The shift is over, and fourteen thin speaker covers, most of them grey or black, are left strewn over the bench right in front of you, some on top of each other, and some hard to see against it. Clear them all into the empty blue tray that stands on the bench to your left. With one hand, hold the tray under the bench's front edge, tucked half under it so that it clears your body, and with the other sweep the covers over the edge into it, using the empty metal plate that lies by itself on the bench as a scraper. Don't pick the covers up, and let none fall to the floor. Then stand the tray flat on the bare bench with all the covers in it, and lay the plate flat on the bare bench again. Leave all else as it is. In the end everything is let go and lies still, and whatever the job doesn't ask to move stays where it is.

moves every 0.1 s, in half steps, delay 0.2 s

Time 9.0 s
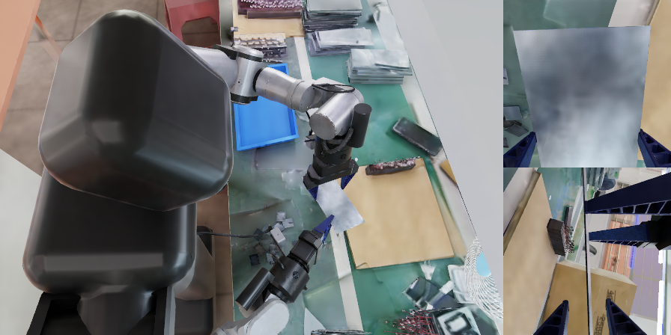C564 R554706313558515580491403525031e459673221 L554711332509597476594500534081e495653388

R508502512 Le504488510
R507504510 Le504488510
R505504511
R505504511
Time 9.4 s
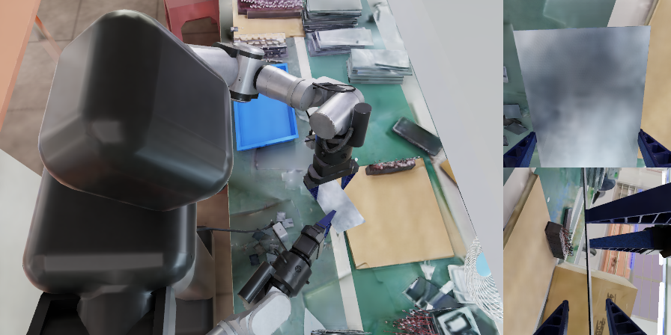C564 R555706316558515580491403524031e460674224 L554710332509597476594500534081e495652389

R505502511
R503502506
hold
hold
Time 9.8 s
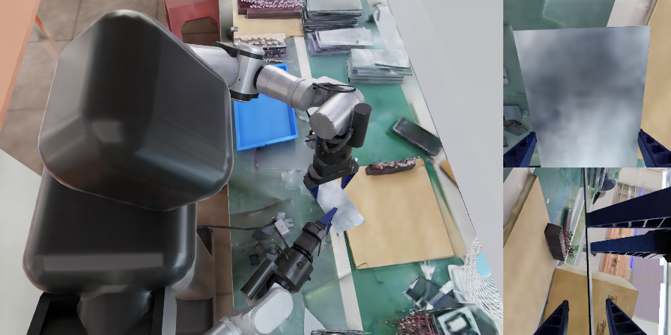C564 R556706318558515580491403524031e461674226 L554710332509597476594500534081e495651389

hold
hold
R499500501500500500469
R499500501500500500469
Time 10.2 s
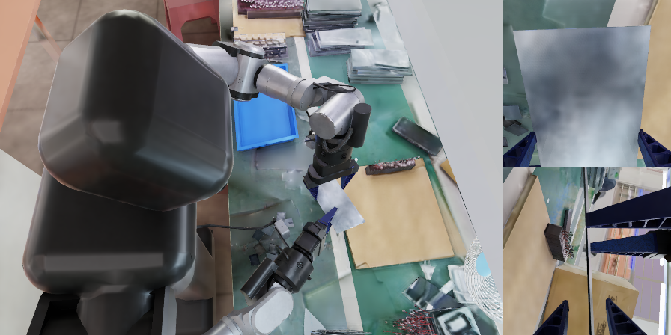C564 R556706318558515580491403524031e461674226 L554710332509597476594500534081e495651389

R500500500500500500484
hold
hold
hold
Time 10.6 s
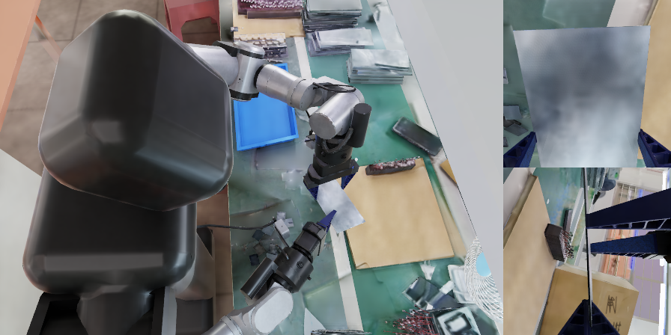C564 R556706318558515580491403525002e461674226 L554710332509597476594500534081e495651389

L500500500500500500518
L500498500500500500518
L497474517499498501511
L495452535500494503500
L501458533
